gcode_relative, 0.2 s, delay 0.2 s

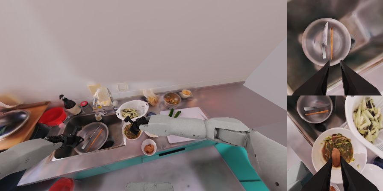R 475 153 315, 23 42 -88, 88 -48 0, 22. L 413 574 245, 41 -13 -91, -30 -95 0, 29. Base. Camera 153 61 998, 72 1 -69, 1 -100 0

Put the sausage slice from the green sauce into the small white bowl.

T1 G91 G1 X-5.3 Y-15.5 Z3.0 A0.1 B-0.7 C-0.6 S21.1
T2 G91 G1 X0.0 Y0.0 Z0.0 A0.0 B0.0 C0.0 S29.5
